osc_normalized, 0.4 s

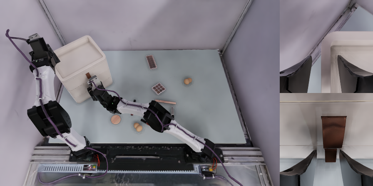R 378 315 63, 76 61 -24, 62 -78 -2, 40. L 429 517 272, 68 53 -51, 62 -79 1, 45. Camera -175 7 949, 51 3 -86, 1 -100 -2

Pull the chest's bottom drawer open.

[-0.002, 0.002, -0.003, 0.003, -0.004, -0.001, 0.08, 0.000, 0.000, 0.000, 0.000, 0.000, 0.000, -0.05]
